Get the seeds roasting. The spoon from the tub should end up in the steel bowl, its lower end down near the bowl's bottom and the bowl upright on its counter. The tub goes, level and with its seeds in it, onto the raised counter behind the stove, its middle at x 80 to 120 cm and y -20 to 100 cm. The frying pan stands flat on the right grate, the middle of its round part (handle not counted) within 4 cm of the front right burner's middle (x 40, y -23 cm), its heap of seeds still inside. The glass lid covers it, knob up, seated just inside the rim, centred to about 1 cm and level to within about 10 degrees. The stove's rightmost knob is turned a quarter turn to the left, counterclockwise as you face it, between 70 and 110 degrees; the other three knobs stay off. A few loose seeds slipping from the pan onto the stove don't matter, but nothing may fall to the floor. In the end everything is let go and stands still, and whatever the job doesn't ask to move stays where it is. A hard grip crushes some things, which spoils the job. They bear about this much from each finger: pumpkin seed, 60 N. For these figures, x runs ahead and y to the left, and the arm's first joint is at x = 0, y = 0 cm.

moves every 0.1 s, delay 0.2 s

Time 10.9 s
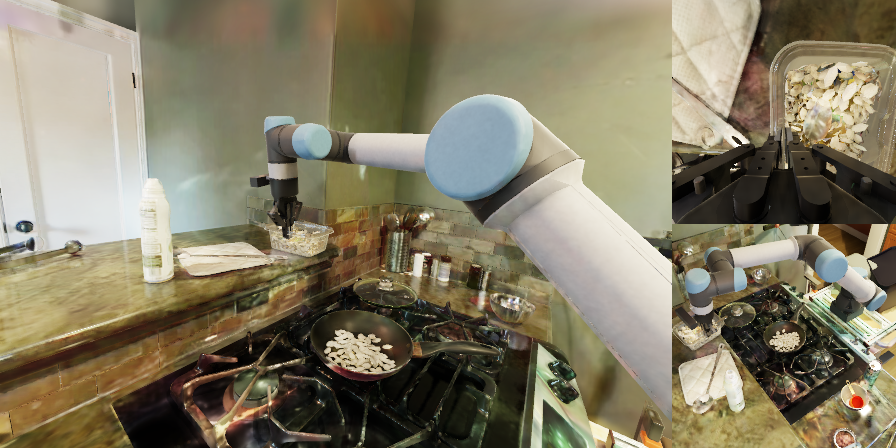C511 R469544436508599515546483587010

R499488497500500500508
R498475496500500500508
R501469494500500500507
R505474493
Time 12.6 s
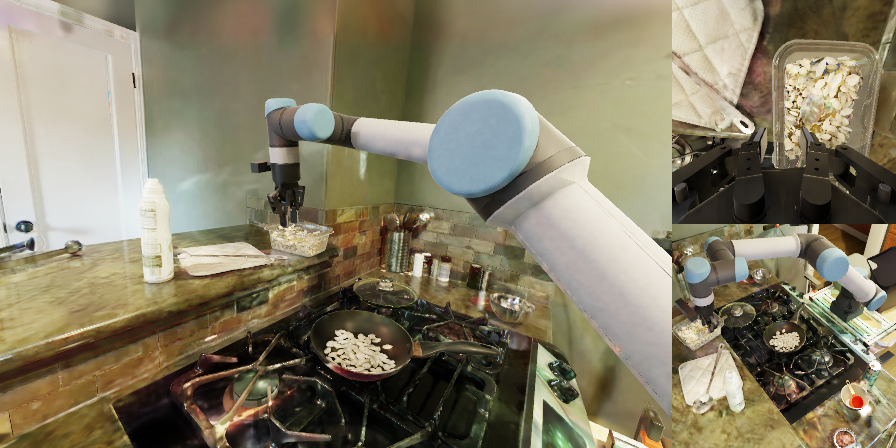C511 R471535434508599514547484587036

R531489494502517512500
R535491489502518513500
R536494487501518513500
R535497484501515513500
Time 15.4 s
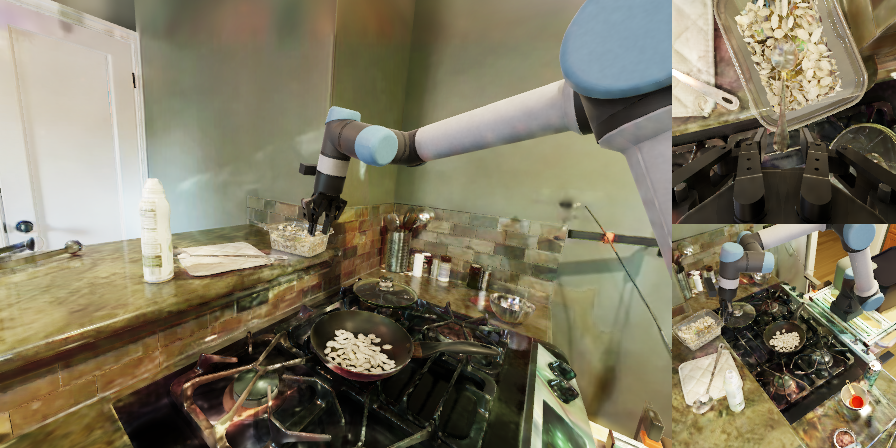C511 R491539427484597519577500564036

R499501500500499500464
R500500500500500500466
R500500500500500499481
R500488500500500499485
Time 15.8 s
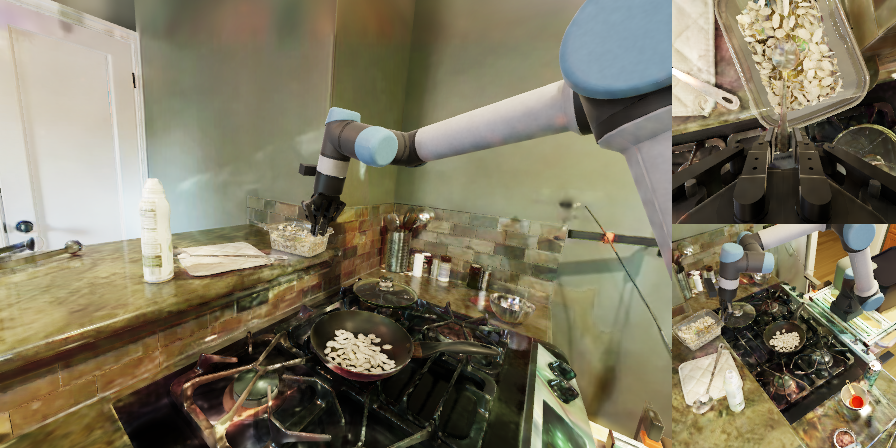C511 R491539427484597519576500565017

R500477500500500500485
R508463489500500500485
R517457479
R526454467
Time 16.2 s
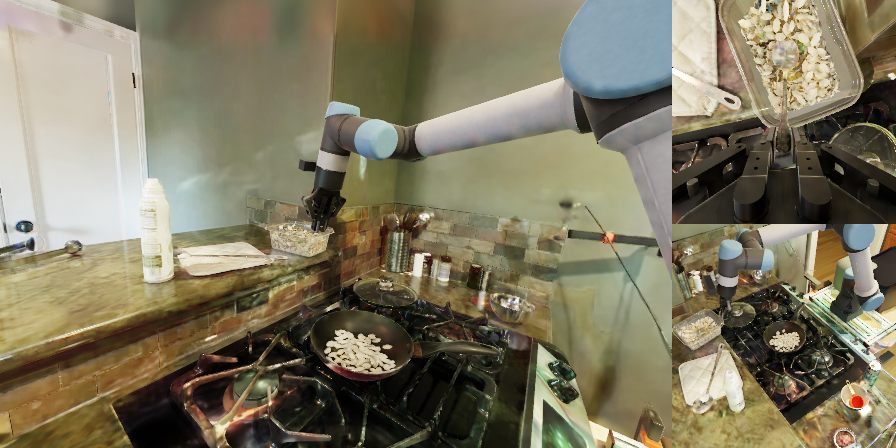C511 R491535427485597518576500565016

R529457463
R532460460
R533460460
R521473474
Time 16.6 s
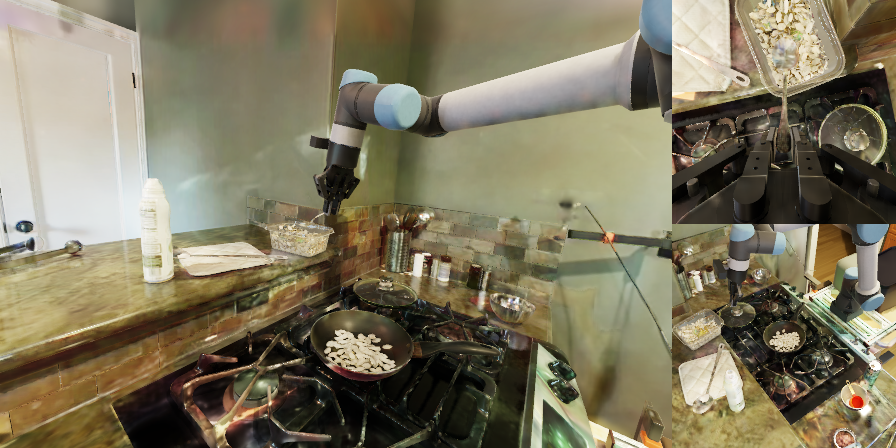C511 R500521416485597518576500565016

R509486488
R500497499
R501497499
R500497499
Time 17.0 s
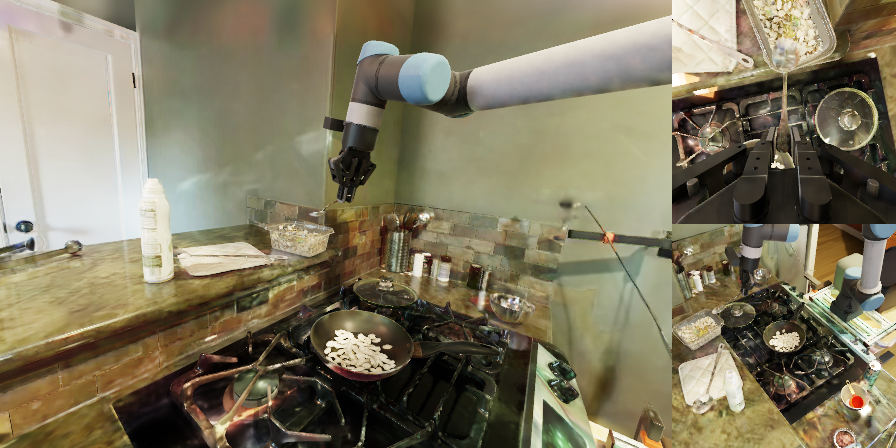C511 R507513408485597518576500565016

R500498500
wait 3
R506502504
R523508516500503500490
R550517531499506499490
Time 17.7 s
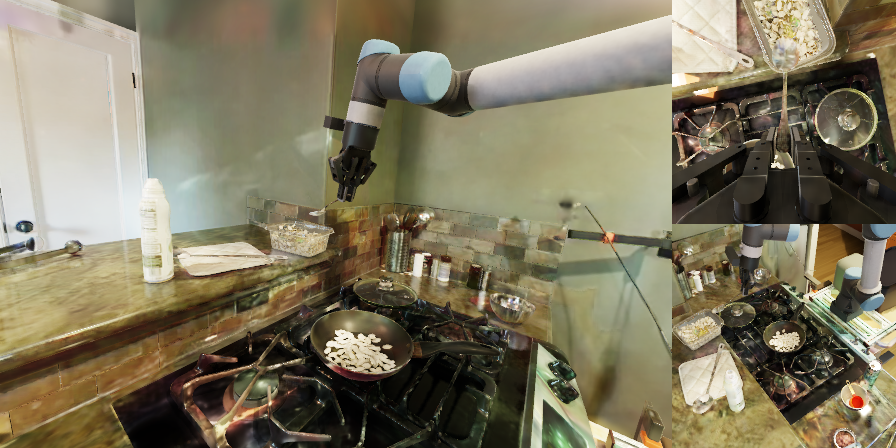C511 R507512408485597518576500565016

R578526544498510498490
R602534550498512497490
R622541548497514497490
R637546539497516497490
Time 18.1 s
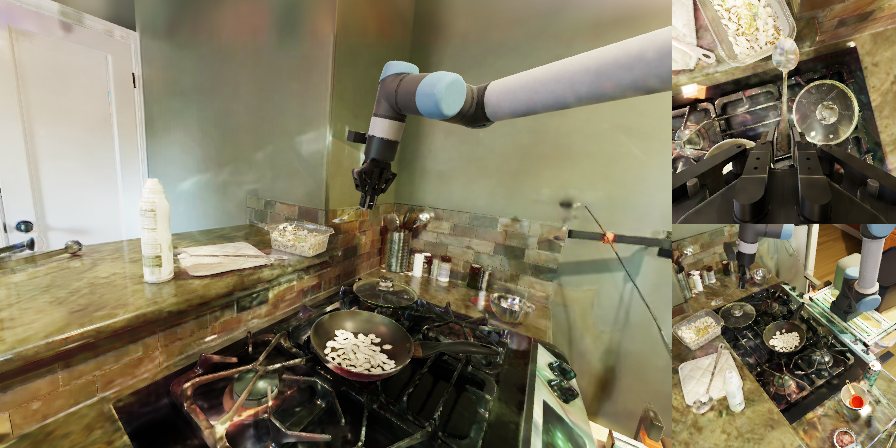C511 R526519420488598518581499558016

R647549525496517497490
R595532511498511498490
R595533501497511499490
R600536491497512500490
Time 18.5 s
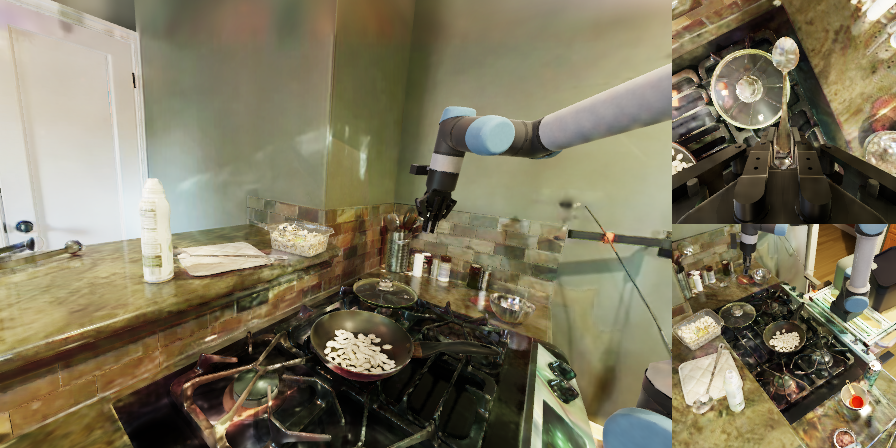C511 R573535434495599516591498542016

R634549479496517500490
R617544469496515500490
R598539463497513500490
R577533464497511500490
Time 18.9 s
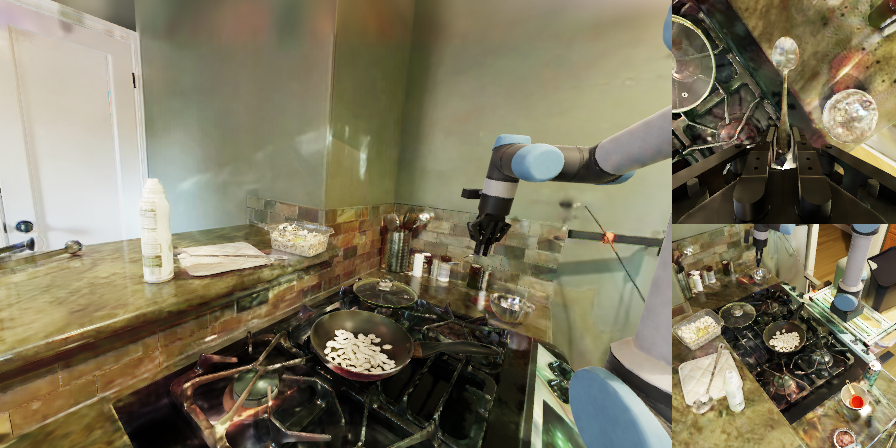C511 R611549431498599512596499527016

R555525469498509500490
R533516480499506500490
R514507490
R504502497
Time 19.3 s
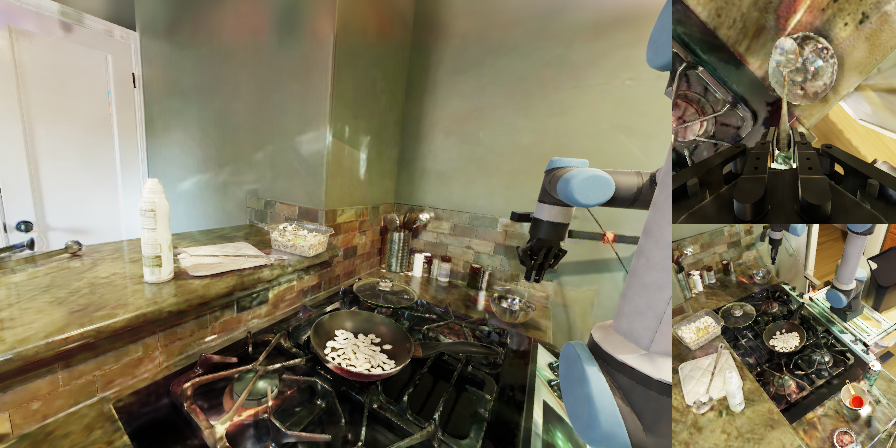C511 R638560420499600509599500514016

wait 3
R504504498
R509508497
R512511496
R513512496
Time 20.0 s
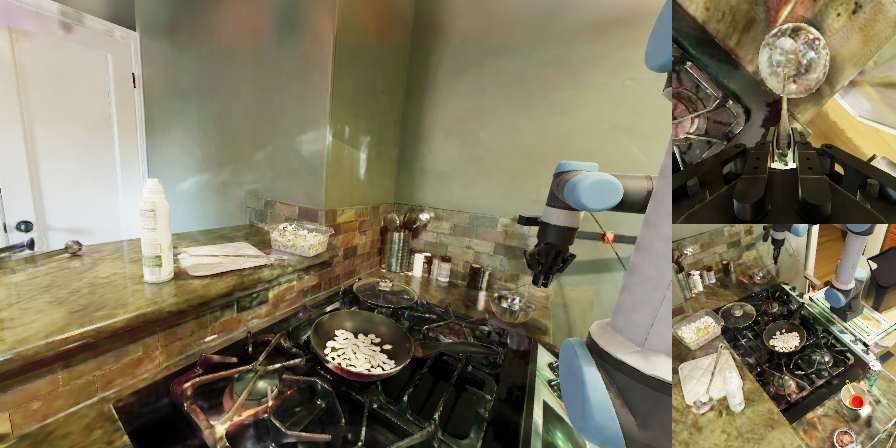C511 R641562418499600509599500512016

R509509497
R505512498
R501515499
R500519500
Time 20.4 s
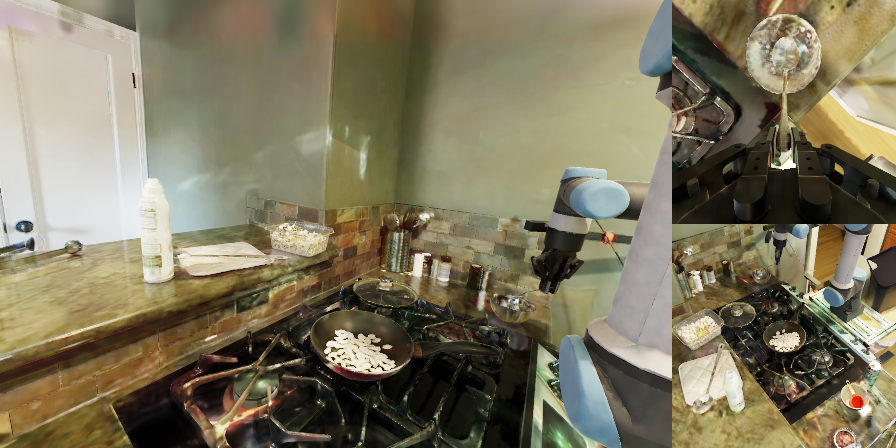C511 R645565417500600509599499512016

R500519500
R500514500
R500514499
R500514500
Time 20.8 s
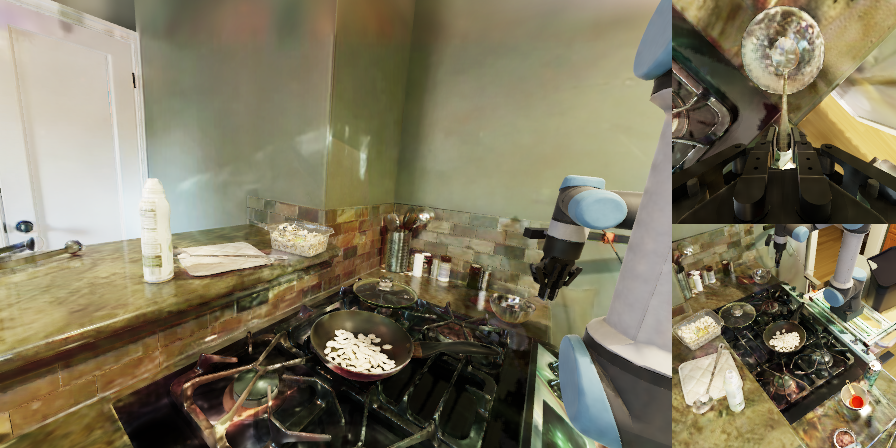C511 R645570417500600509599499512016

R500519500
R500519500
R499514499
R499510499
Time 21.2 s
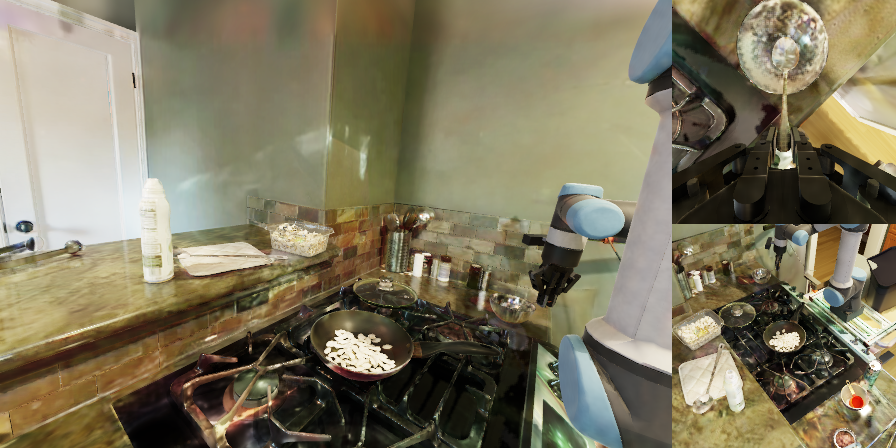C511 R645575417500600509599499512016

R500508500
R500508500
R500506500
R499503500
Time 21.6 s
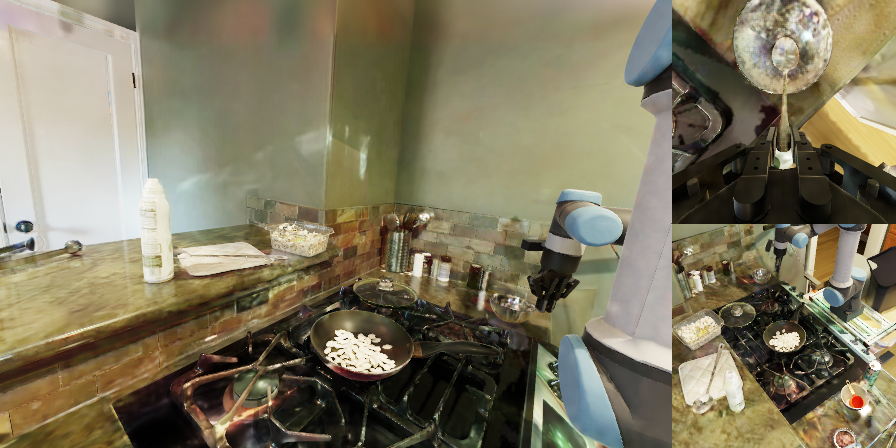C511 R645578417500600509599499512016

R499503500
R499502500499500501514
R500502500499500501513
R500501500499500501513
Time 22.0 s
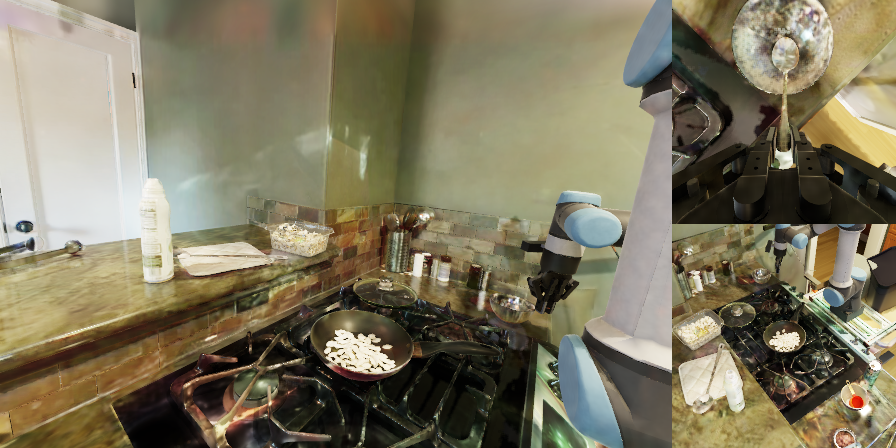C511 R645579417499600509599499512016

R500500500500500500505
R500488500
R500476500
R498470499
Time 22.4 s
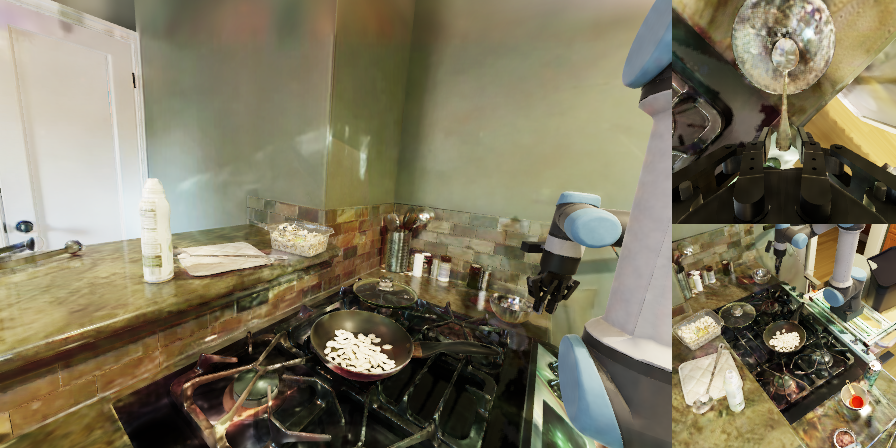C511 R645579417499600508599500512028

R495473497
R496483498
R498491499
R500498501
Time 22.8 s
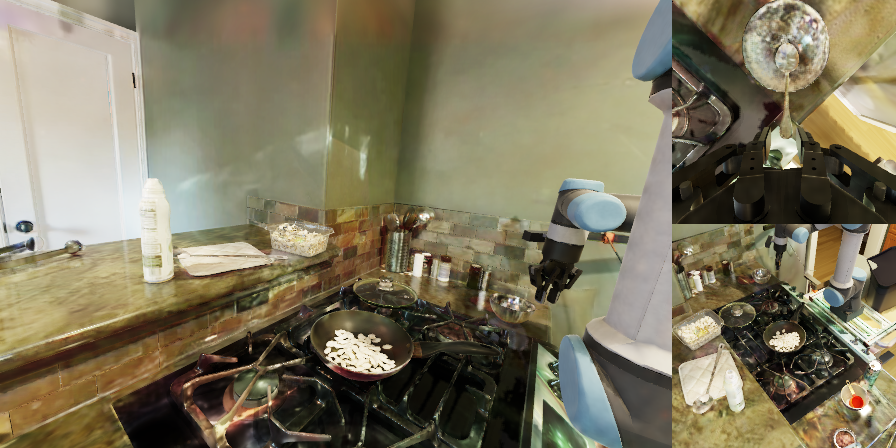C511 R644571416499600508599500512028

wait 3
R495498500501498500500
R481498501502491499500
R460497502504481498500
R438497501506471496500
R420495496508462495500
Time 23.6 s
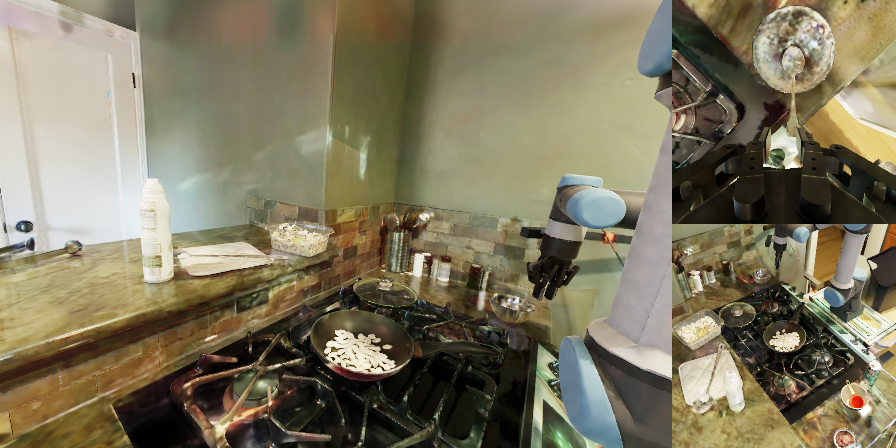C511 R638569416499599510598499522028

R406495488509455494500
R396494477511449494500
R390494465512445494500
R389494453514443494500
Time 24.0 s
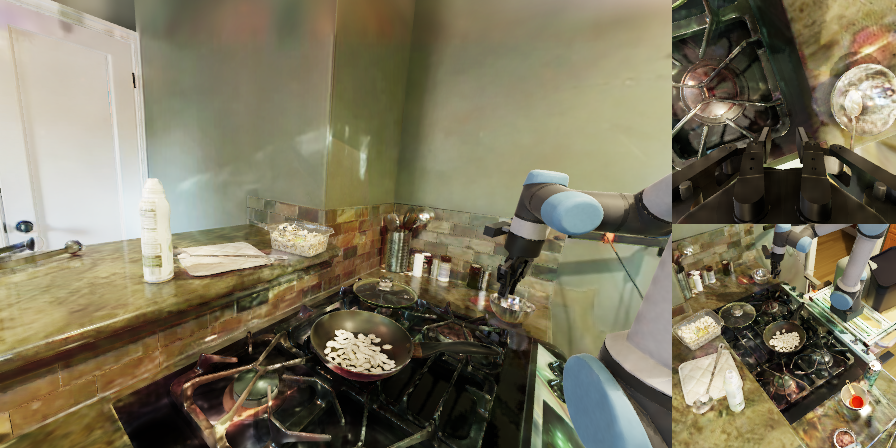C511 R611568413498598519579490561028

R392494442514442493500
R401494432515442494500
R411494424515444494500
R424495421516447496500
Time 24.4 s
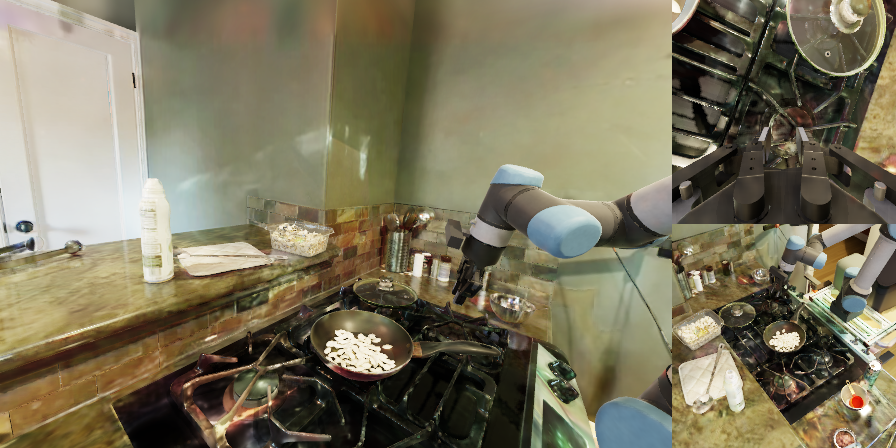C511 R573565395487594531520472594028

R437496421515452496500
R452496427514458497500
R464497437512465498500
R476498451509474499500
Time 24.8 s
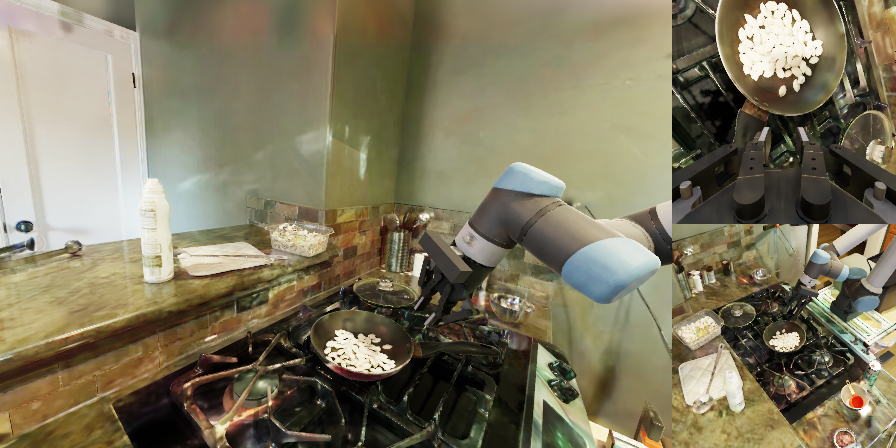C511 R547563367470589535460455580028

R486499470505484500500
R495500486502493500500
R499501496
hold
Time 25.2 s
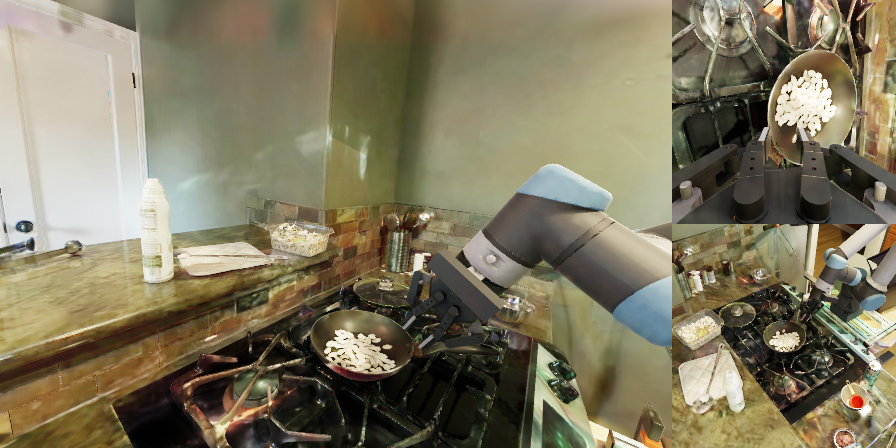C511 R539563351461586533438449559028

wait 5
R500506500
R500512500
R500517501
R500517501501500500500
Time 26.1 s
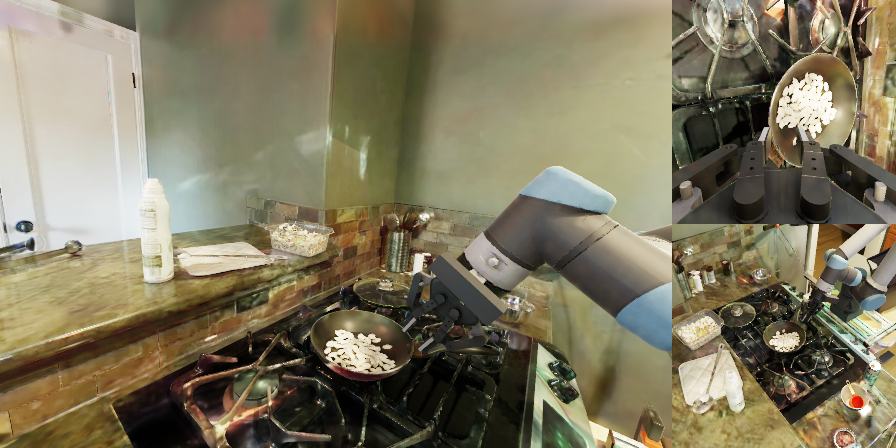C511 R539564351460586533438448559028

R500517501
R500518500
R500518501
R500515501
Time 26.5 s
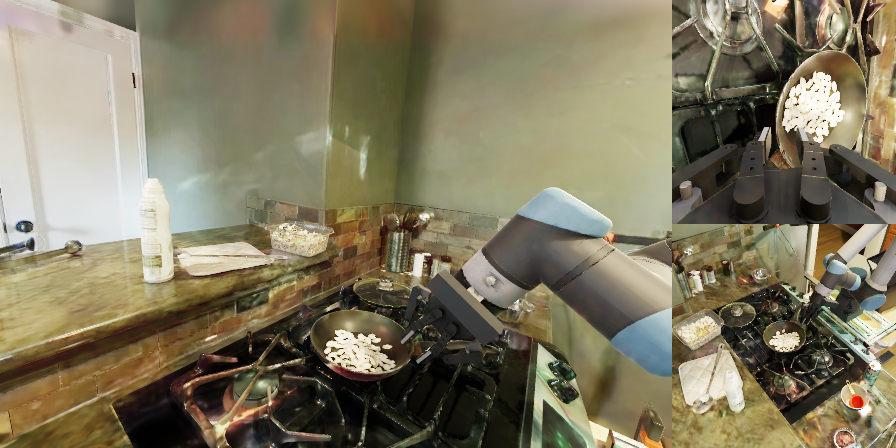C511 R539569351460585534438447558028

R498514503
R496514504
R494516506
R494515506
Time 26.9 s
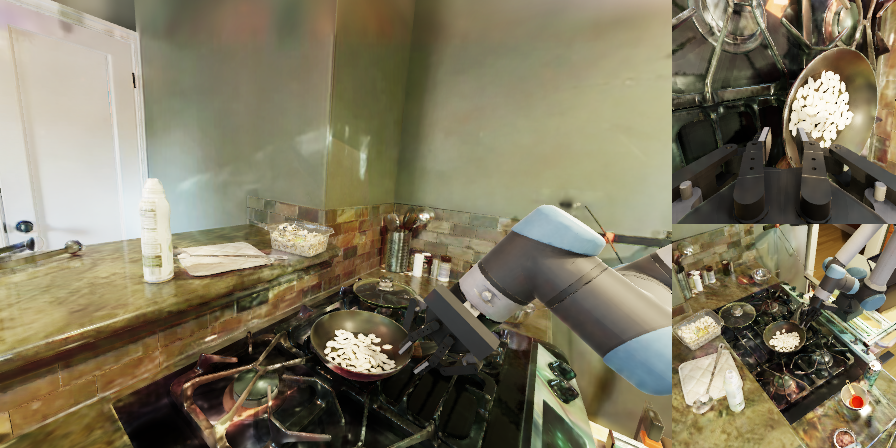C511 R538575351460585534438447558028

R494515506
R496510504
R498505502
hold
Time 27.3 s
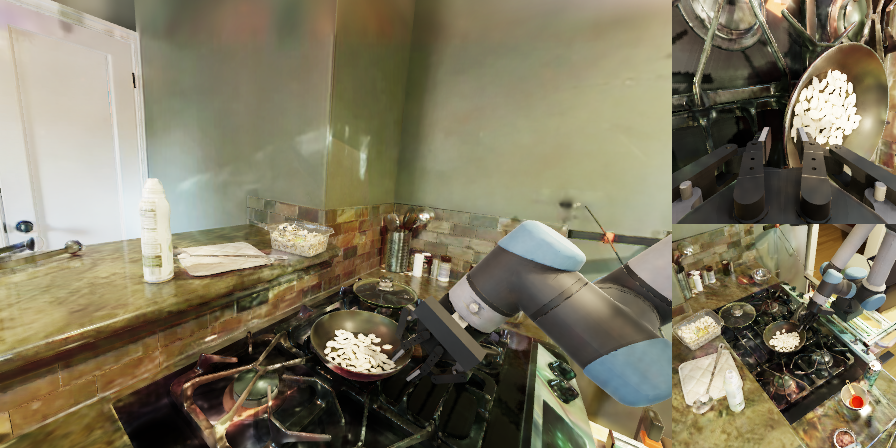C511 R536580353460585534437448558028

hold
hold
R500500500501500500472
R500499500501500500472
R500499500501500500473
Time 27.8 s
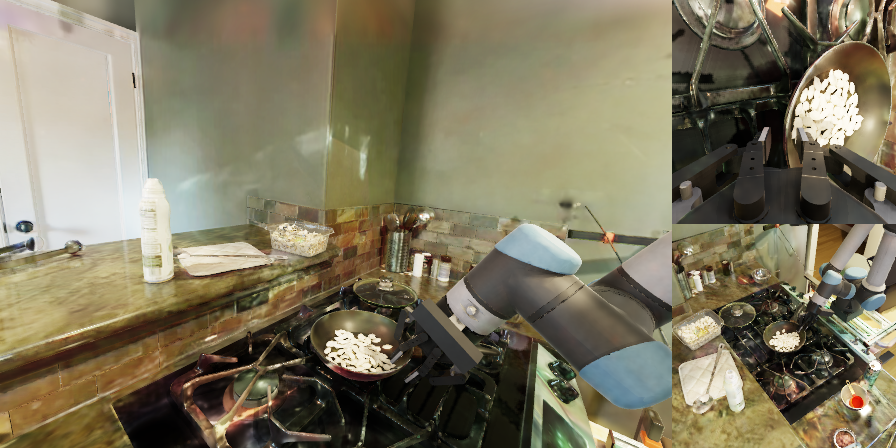C511 R536580354460585534438448558027

R500499500500500500489
R500493500500500500494
R500487500500500500494
R507481508500508500494
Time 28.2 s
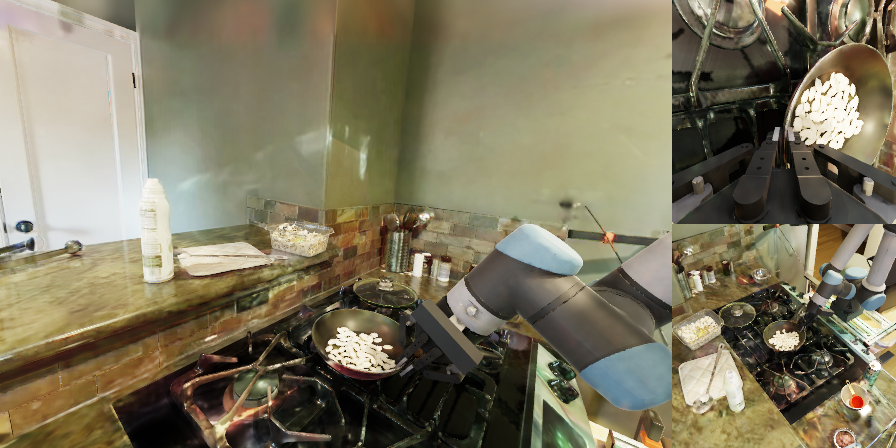C511 R536580353460585535437448558006

R513480517500516500494
R521477526500522501494
R523475529500523501494
R526473530501523501494
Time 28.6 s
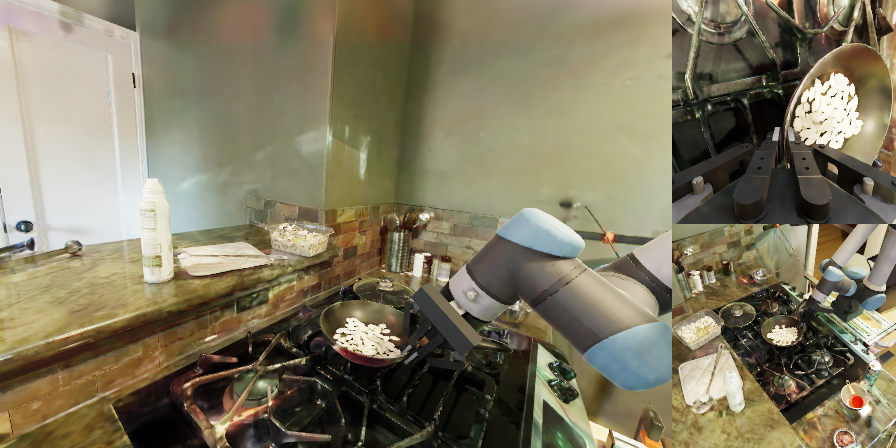C511 R539575356465586538444448565006

R526472531501523500494
R526473530501522500494
R525473530500522500494
R516482519501515500494
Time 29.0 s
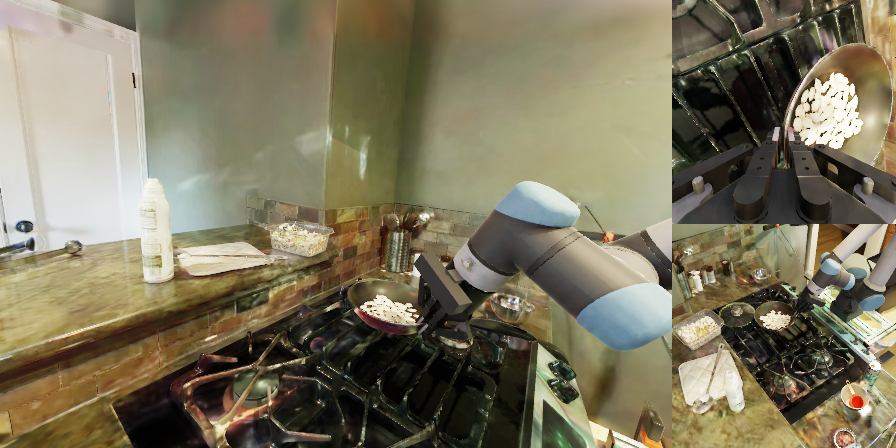C511 R547567367477586546465449578006

R507490510501507501494
R500497502
R500497502
R500497501
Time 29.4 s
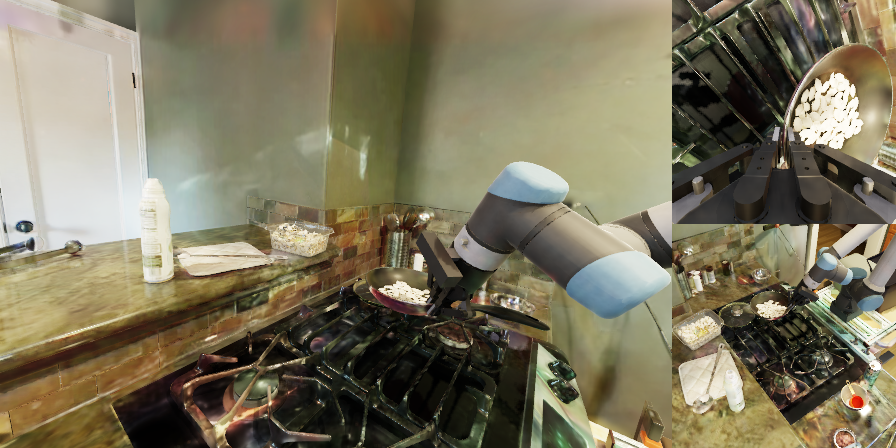C511 R552562373485586549478449583006

R500497502
R500498501
hold
hold
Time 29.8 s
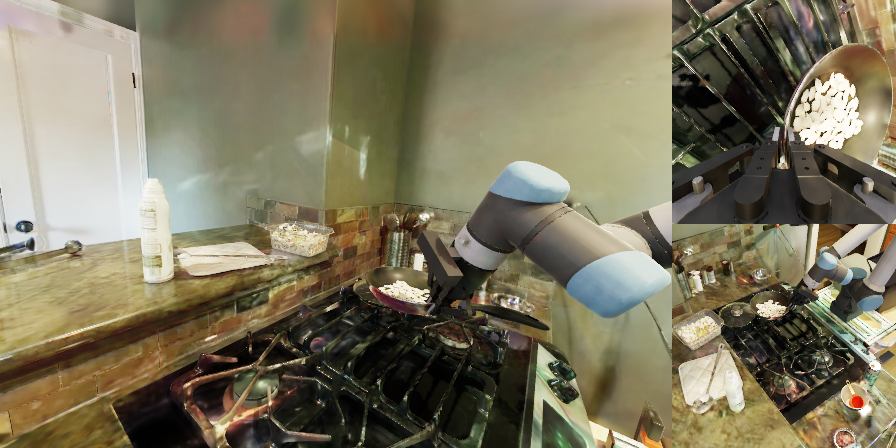C511 R552561373485586549478448583006

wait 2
R504503504500506500494
R508506508500512500494
R509507510500515499494
R509507510499514499494
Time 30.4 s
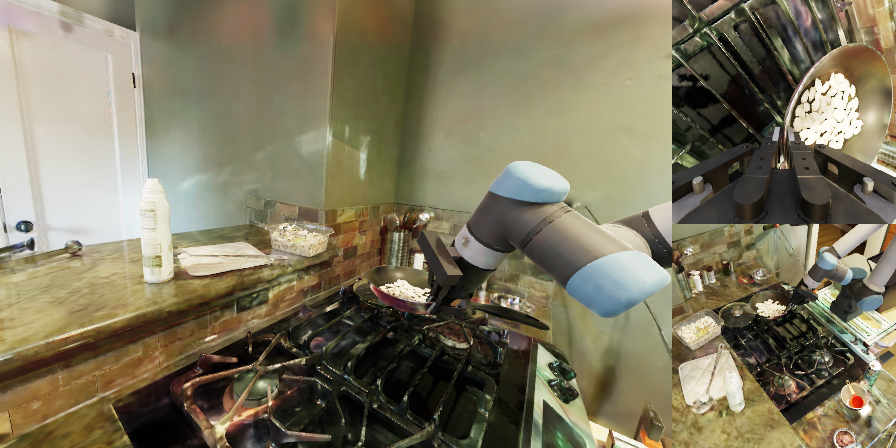C511 R553561374486585550481448583006

R509508510499515500494
R509509510499515500494
R509508510500515500494
R509508510500515499494
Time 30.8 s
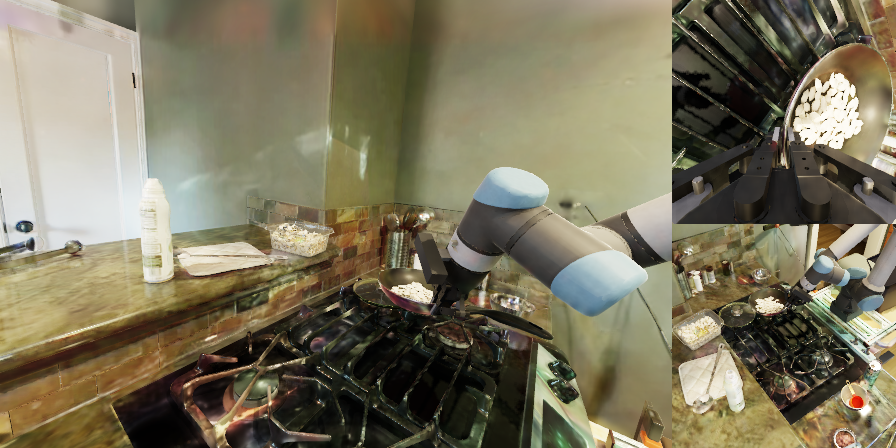C511 R557564378497586551499449586006

R509508509500515500494
R509509509499515500494
R510509510499515500494
R510509510499515499494
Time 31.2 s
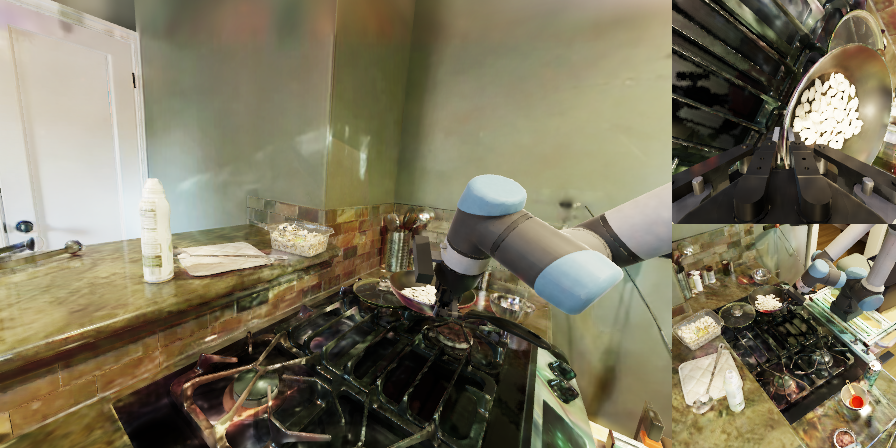C511 R560566381506586551513448585006

R510508510500515499494
R510509510500515499494
R510509509500515500494
R510511509499514499494
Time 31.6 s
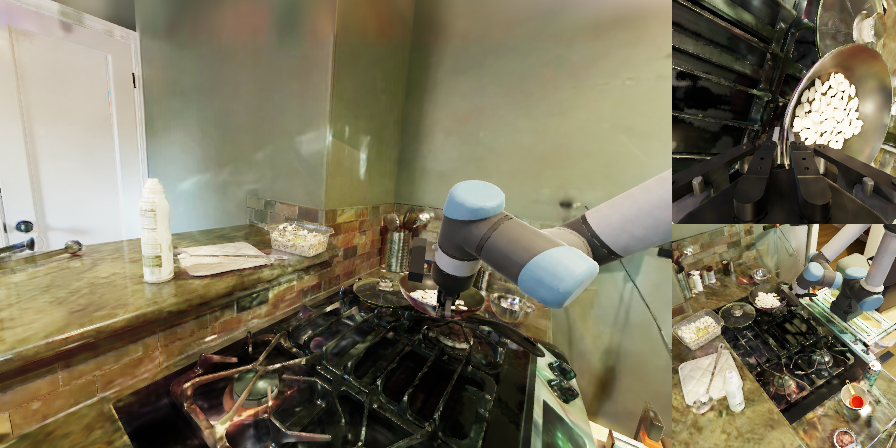C511 R563569385515586549528449581006

R509511508499513500494
R509513509499513499494
R507510506500511500494
R508510507500511499494
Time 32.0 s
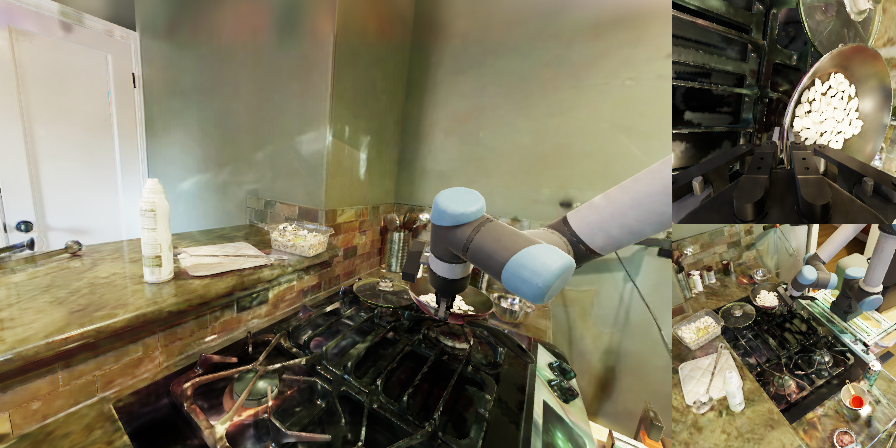C511 R566572388523586545542449575006

R508511507500512499494
R510513509499514499494
R507510506499510499494
R505510503499505500494
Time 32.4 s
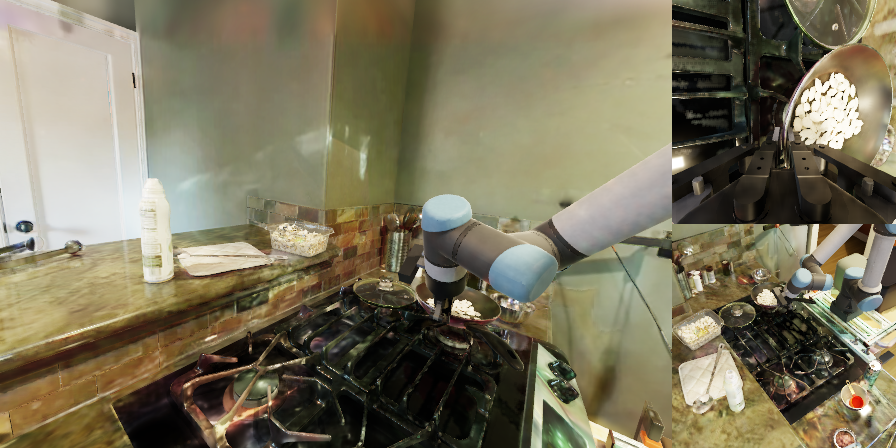C511 R568576391529586542552449568006

R502511501
R502510500
R501507500
R501504499
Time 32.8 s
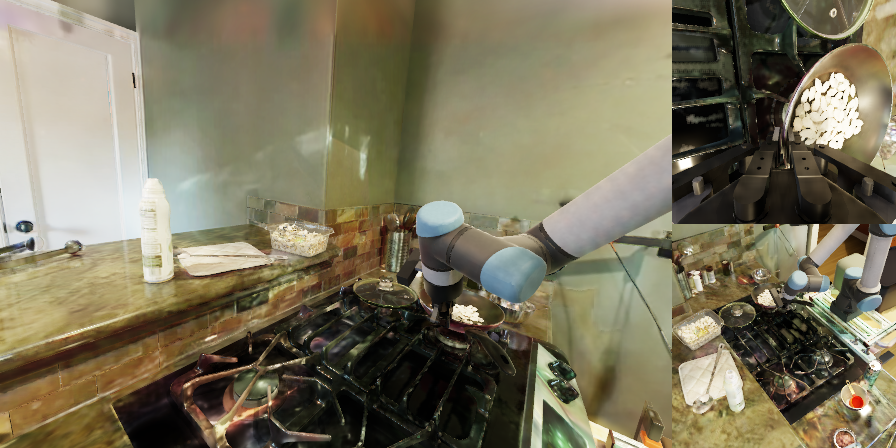C511 R569579392532586540556449565006

R501503499
R501502499500500499522
R501502499500500499522
R501501499500500499522
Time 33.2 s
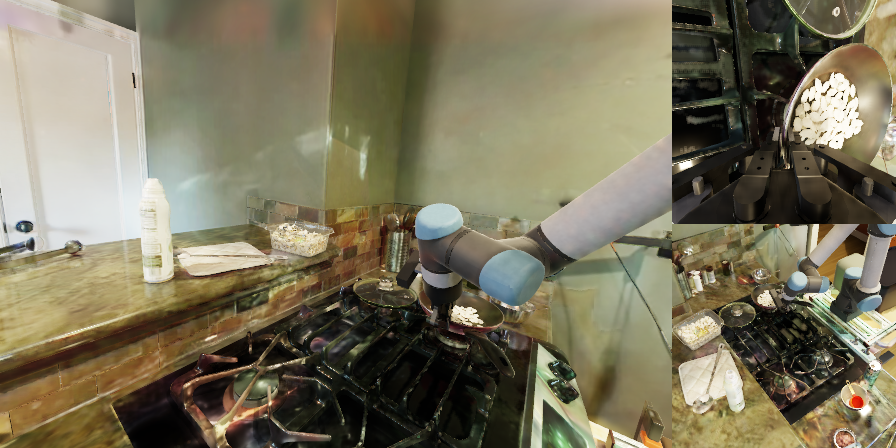C511 R569580392532586539556449565006

R501501499499500500510
R496491494
R492480490
R485465490501500500538
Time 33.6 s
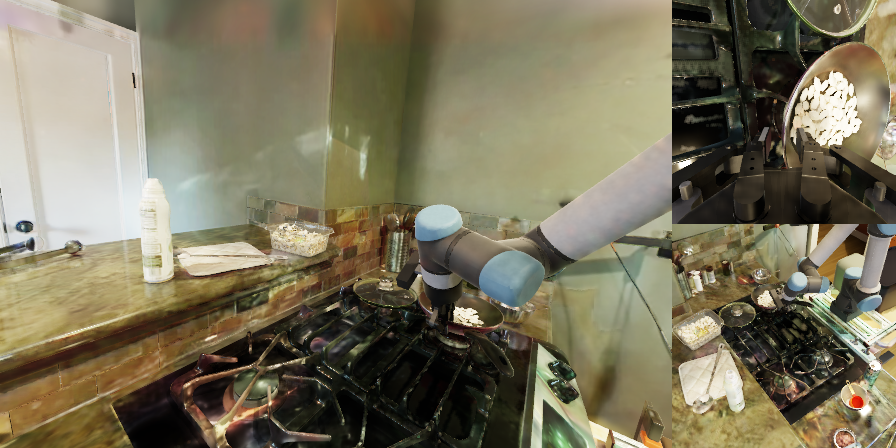C511 R570580392533586539556449565028

R482458493501500500538
R480458511501500500537
R480463526500500500524
R487479525500500500511
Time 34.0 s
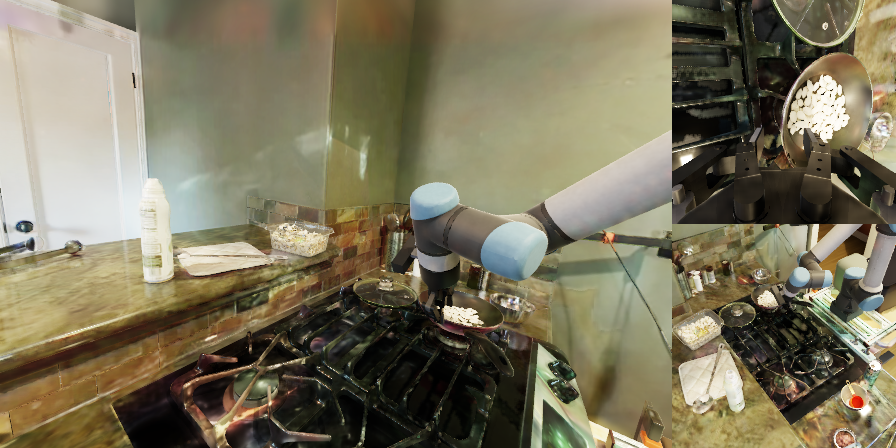C511 R565569389533586539556449565048

R494491511
hold
hold
hold
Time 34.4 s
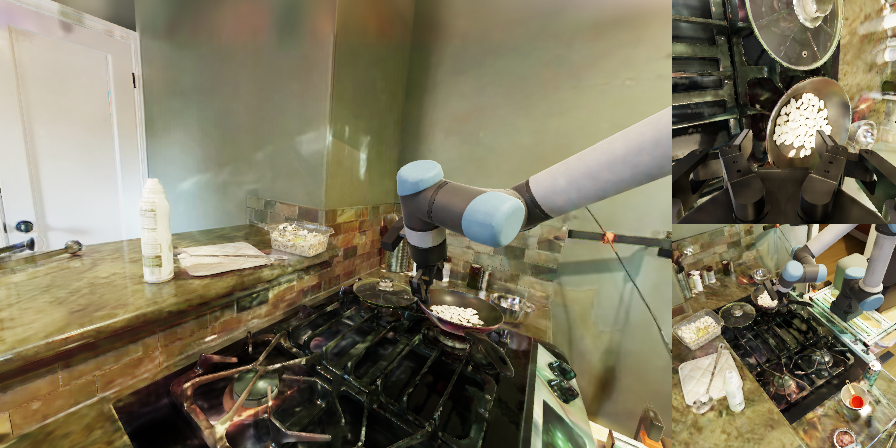C511 R561562396533586539556449565066

R497501505498499500500
R488503521492496502500
R477505542484492505500
R470507562477488509500
R469509574475486512500
R472509580476485515500
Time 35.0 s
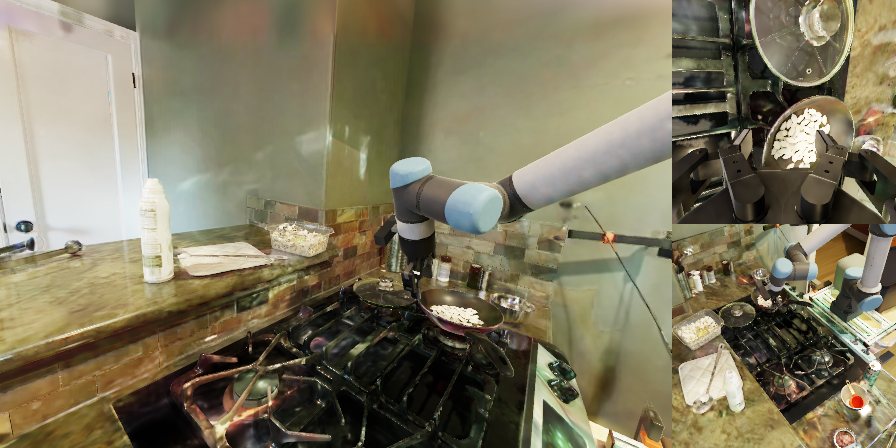C511 R555563405527591530553460574066

R479509576480486517500
R486506564484488516500
R493505542490493511500
R497502519496497505500
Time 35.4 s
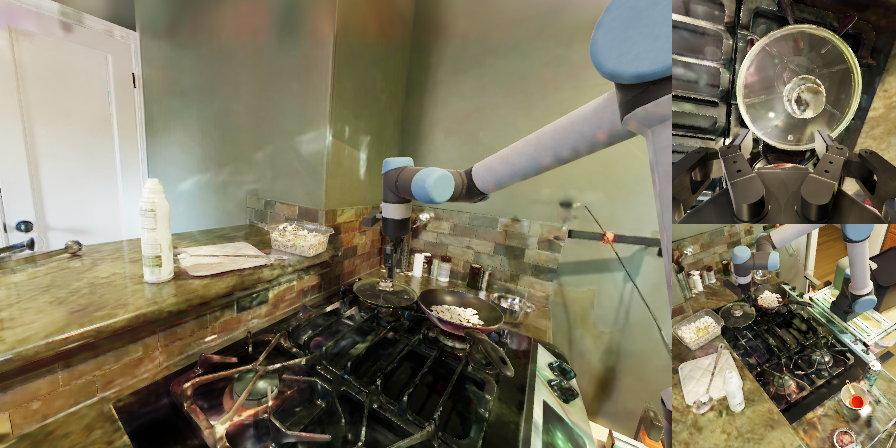C511 R545565434504600504541495591066

R500502504
hold
hold
hold
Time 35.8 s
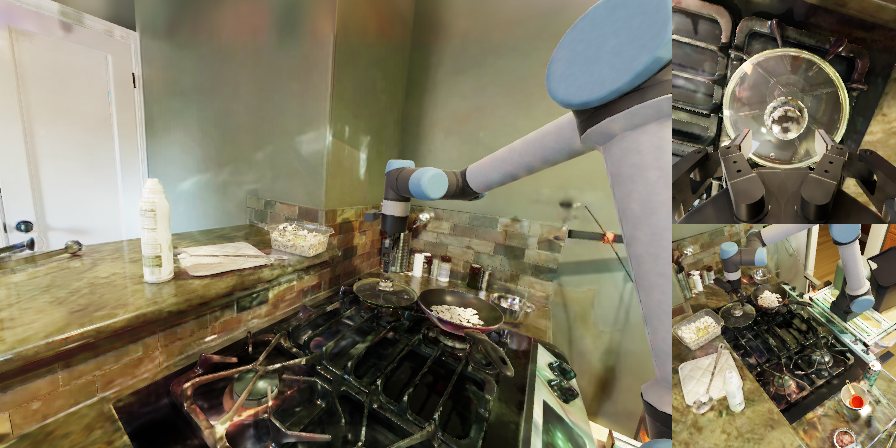C511 R544566439500600500539500592066

R499506502500500500494
R498512503500500500494
R497517503500500500495
R497516502
R497516501
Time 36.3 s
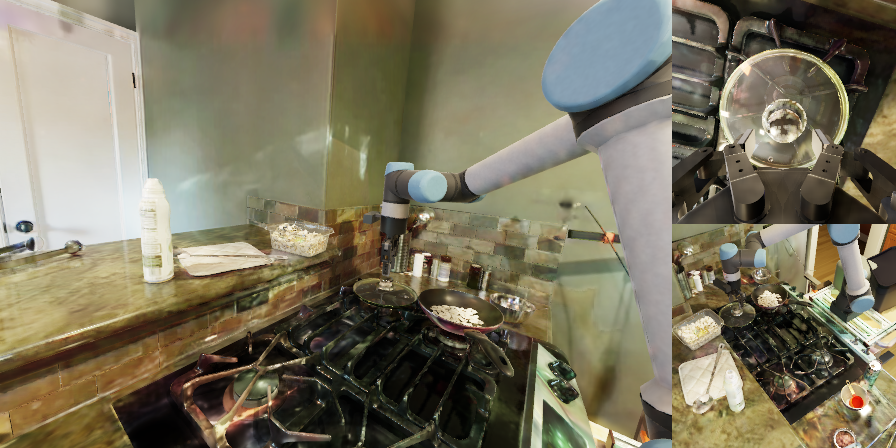C511 R544568440500600500539500592060

R498517500
R499517499
R499511498
R499505499
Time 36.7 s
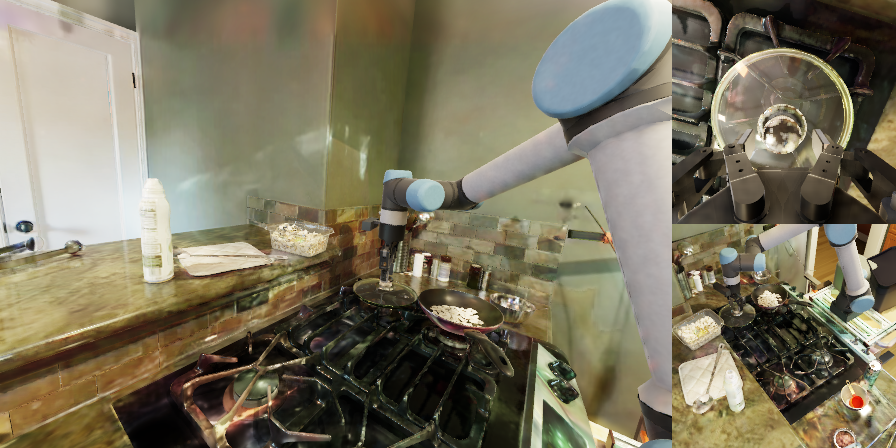C511 R543573441500600501539500592060

R499502499
R499502499
R499502499499500500460
R499501499499500500460
